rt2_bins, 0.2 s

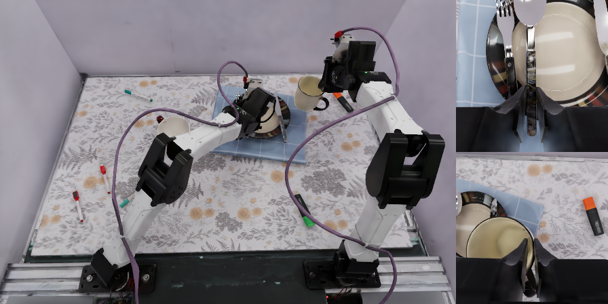R 541 -305 181, 79 12 -59, 10 -99 -7, 8. L 489 -71 62, 77 -8 -64, -11 -99 0, 14. Camera -101 15 831, 52 -2 -86, -2 -100 1

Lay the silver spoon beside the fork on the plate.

0 128 128 128 128 128 128 255 128 128 128 128 128 128 255
